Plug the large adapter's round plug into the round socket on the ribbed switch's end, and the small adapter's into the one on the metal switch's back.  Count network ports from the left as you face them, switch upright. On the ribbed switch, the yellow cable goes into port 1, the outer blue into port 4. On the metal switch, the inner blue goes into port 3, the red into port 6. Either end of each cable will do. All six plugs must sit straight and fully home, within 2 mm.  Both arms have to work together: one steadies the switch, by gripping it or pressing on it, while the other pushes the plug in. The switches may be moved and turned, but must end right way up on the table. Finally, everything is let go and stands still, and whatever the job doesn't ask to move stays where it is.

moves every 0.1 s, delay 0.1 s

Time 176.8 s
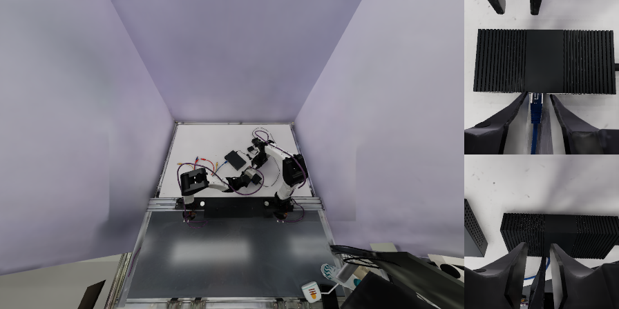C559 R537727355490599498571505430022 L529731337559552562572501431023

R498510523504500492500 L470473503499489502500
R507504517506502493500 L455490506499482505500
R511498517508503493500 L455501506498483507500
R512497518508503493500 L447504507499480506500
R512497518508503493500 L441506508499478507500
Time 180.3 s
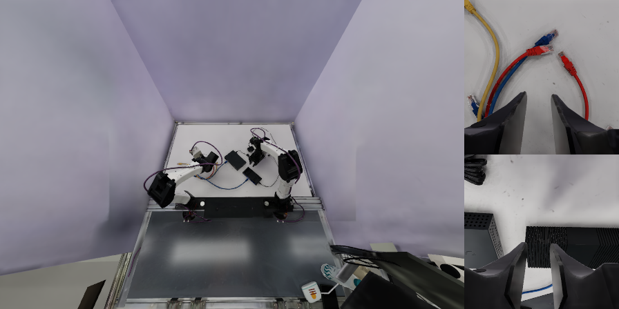C559 R535729361497600500571503430022 L433717363442553562571495570027

L454513495496483508500
L453513496496482508500
L453513497497482507500
L457512496497483507500
L456512497497482507500
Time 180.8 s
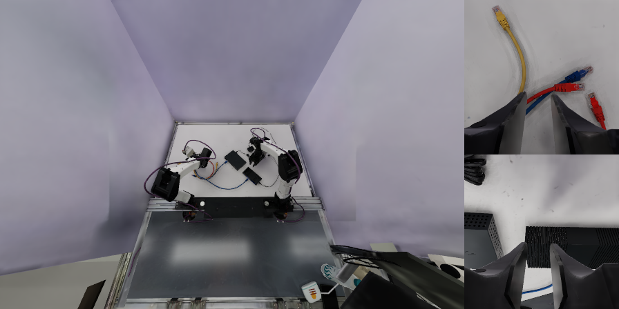C559 R535729361497600500571503430022 L418722366428553545552498585027

L456510498497482507500
L460507499497483506500
L459507498497483506500
L464506497497485506500
L466506496497485506500
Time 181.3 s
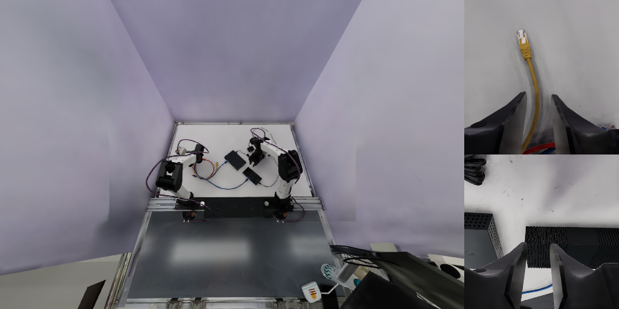C559 R535730361497600500571503430022 L403728369420553528532498595027

L471505494496488506500
L476504492496490506500
L480502491496492506500
L482501490495492506500
L484500490495493506500
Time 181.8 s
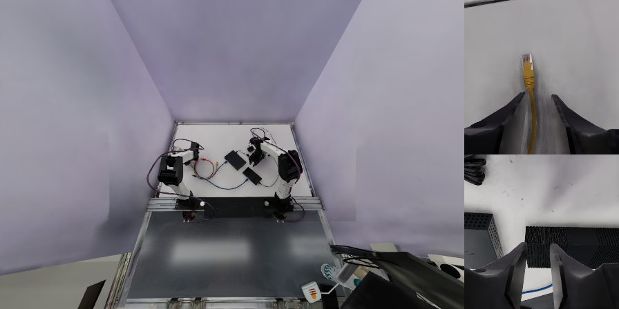C559 R535730361497600500571503430022 L394731371417553517518497598027

L485500489494494505500
L486500486493494505500
L486501486493494505500
L487501486492495505500
L490501484492496505500
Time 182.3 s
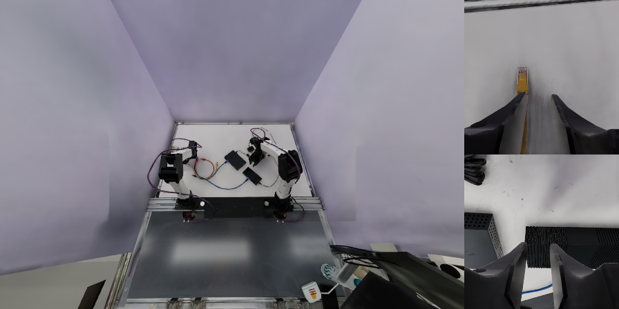C559 R535730361497600500571503430022 L390731373416552513512494599027

L492499483492498505500
L494498483492498505500
L495498483492499505500
L495498482491499505500
L495498483491499505500
L496499483492499505500
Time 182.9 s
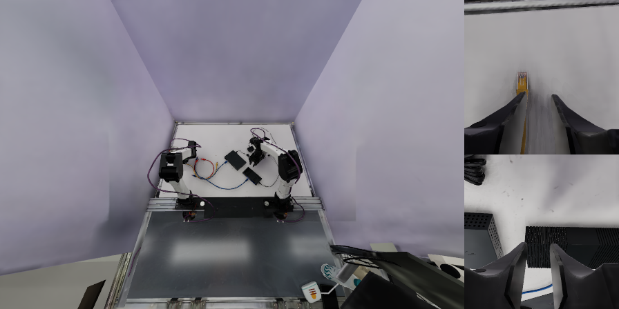C559 R535730361497600500571503430022 L389732373415552511510495599027

L497499486493499504500
L499500489494500502500
L500502492496500501500
L501502496
L501502498
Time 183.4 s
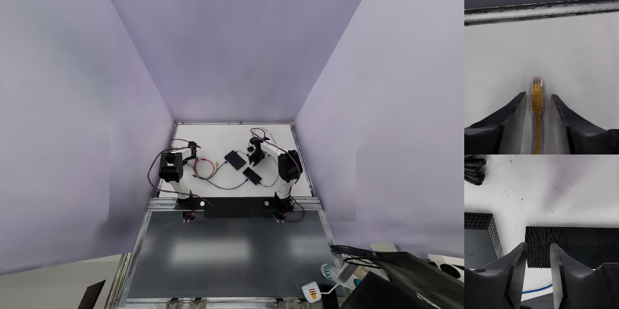C559 R535730361497600500571503430022 L387731369413549507509501600027

L502503499
L502503500
L501502500
L501502499
hold
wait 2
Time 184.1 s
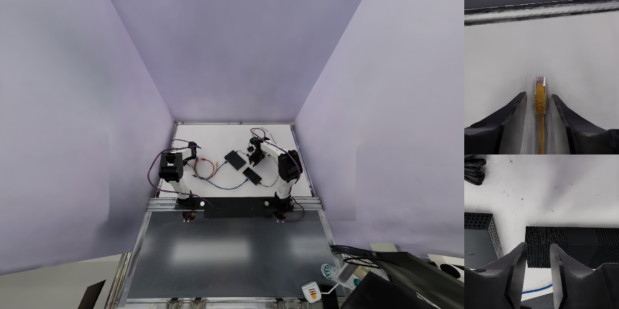C559 R535730361497600500571503430022 L387731369413549506508502600027

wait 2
L501505501500500496500
L502509501500499492500
L502513501500499492500
L503516501500500493500
L502516501500500495500
L502516501500500496500
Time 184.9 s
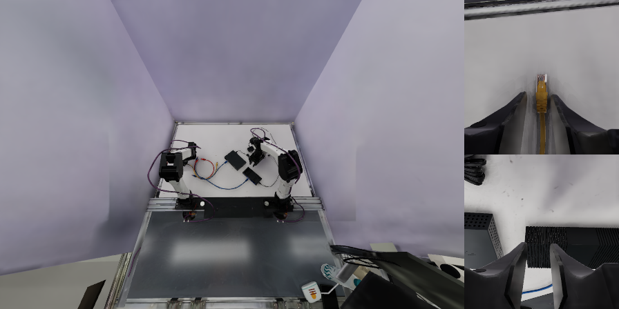C559 R535730361497600500571503430022 L388734368414551506508503600027

L502515502500500496500
L502514503501500496500
L502512503501500496500
L502509503501500496500
L502506503501500496500
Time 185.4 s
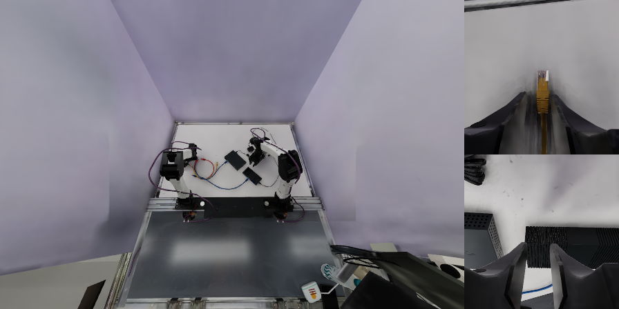C559 R535730361497600500571503430022 L388737368415552505508503600027

L502505502501500496500
L502505502501500496500
L501504502501500497500
L501504501500500497500
L501504501500500497500
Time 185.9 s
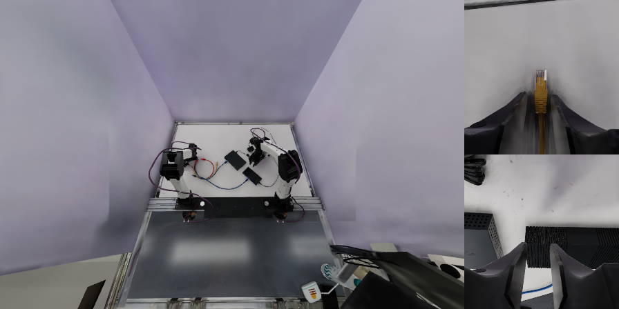C559 R535730361497600500571503430022 L388738368415552506508502600027

L502504500
L502504500
L502504500
L502504500
L502504500
L502504500
R500501496 L502504500499500497472
R500501492 L502504500499500497472
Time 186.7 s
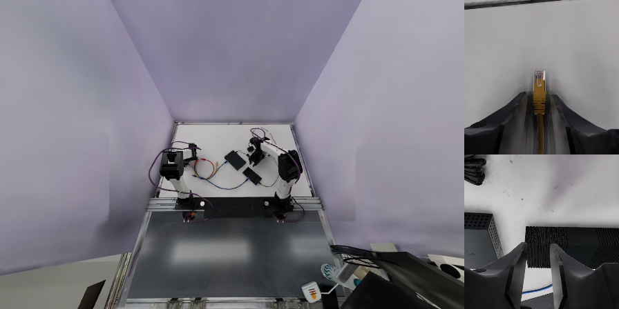C559 R535730361497600500571503430022 L388738369415552506508501600023

R500501492 L502503499499501498482
R499498496 L502503499499501498489
R498495501 L502497498499500498489
R497495501 L502491497498500498489
R497496501 L505484498499503498490
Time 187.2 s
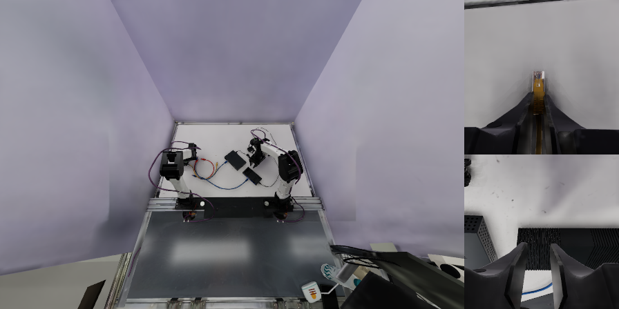C559 R536731359497600499571501429022 L388738369415552506508501600011

R498496501 L508478497499506499490
R498496501 L514467496500511500490
R498497500 L516457495501515502490
R498498500 L523452494502520504490
L528451494502524505490
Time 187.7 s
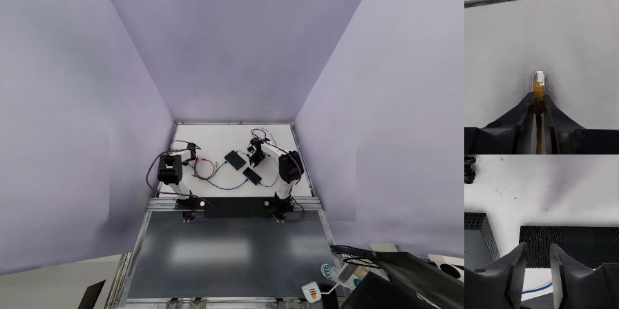C559 R536730359497600500571503429022 L391732368419557513516500599011

L524462494501520505490
L527470493501521505490
L529476492501522505490
L538480489501526506490
L542478492504528505490
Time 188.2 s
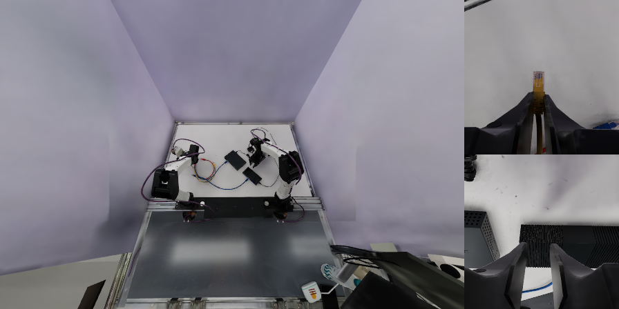C559 R536730359497600500571503430022 L403723364426557535543501590011

L543477494506528504490
L542479493506528504490
L542480492506527504490
L542481492506527504490
L543483492506527503490
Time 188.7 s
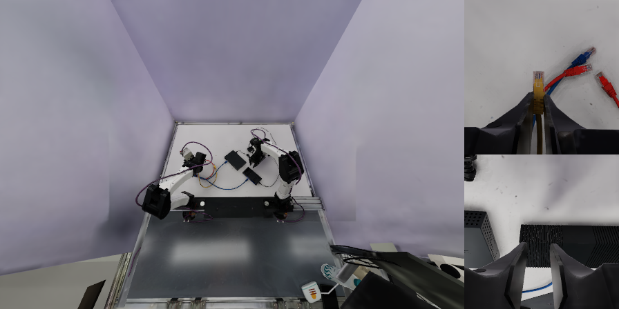C559 R536730359497600500571503430022 L421718359444555562573499568011

L543484491506526503490
L543485491506526502490
L544486491507526502490
L544488491507525502490
L546489490507525501490
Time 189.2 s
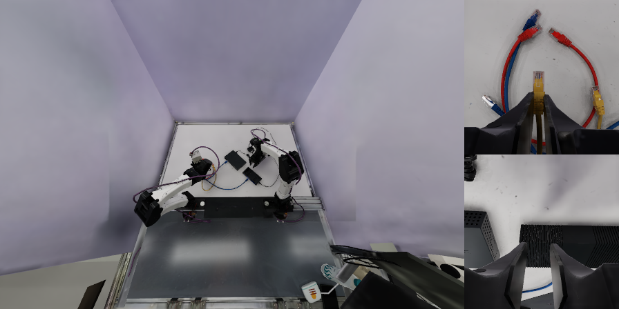C559 R536730359497600500571503430022 L439716355469553579593499537011

L535489494506518500490
L535490494507518500490
L538491494507518499490
L533491495507516499490
L538491494507518498490
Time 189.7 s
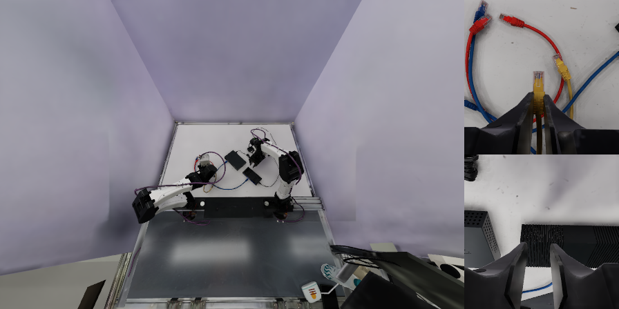C559 R536730359497600501571503430022 L454716350492552585600500510011

L540492494507518498490
L535493494506516498490
L541494493506518498490
L542493493506519497490
L537493494506517497490
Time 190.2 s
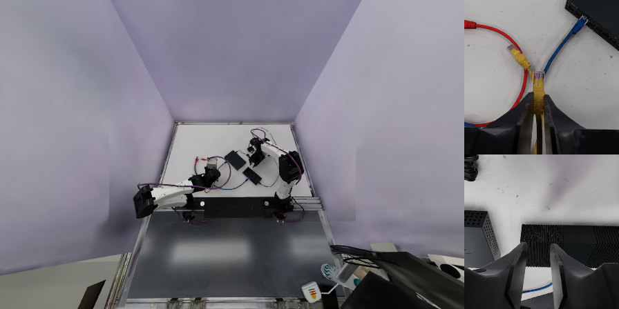C559 R536730359497600501571503430022 L467717346511551585599500487011

L541493492506519497490
L544492492506520497490
L540492493506517497490
L543492491506519496490
L546491490506520495490
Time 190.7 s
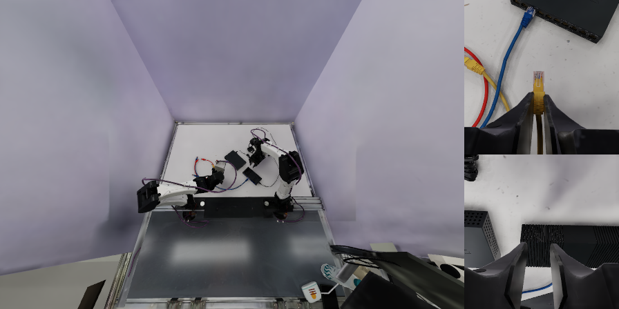C559 R536730359497600501571503430022 L480719342531551581593501464011

L540490492506518495490
L543494491506517495490
L546494490506516494490
L550497488506516494490
L551499489506516494490
